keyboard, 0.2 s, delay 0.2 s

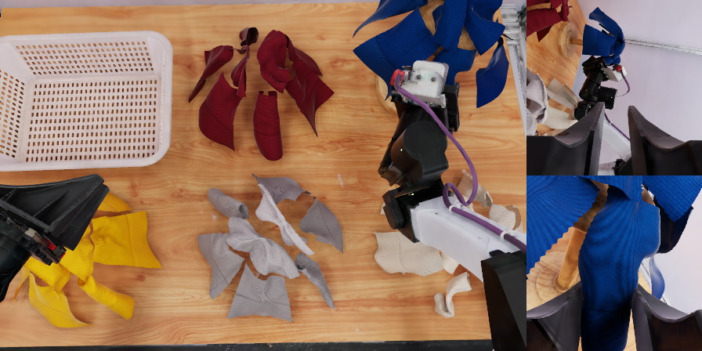R 294 655 348, 44 -1 90, 81 -43 -40, 42. L -195 472 125, 44 22 87, 9 -98 20, 23. Camera 823, 0 96 28, 100 0 0

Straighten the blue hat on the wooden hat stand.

R> a1 r14 w5 i2 x42
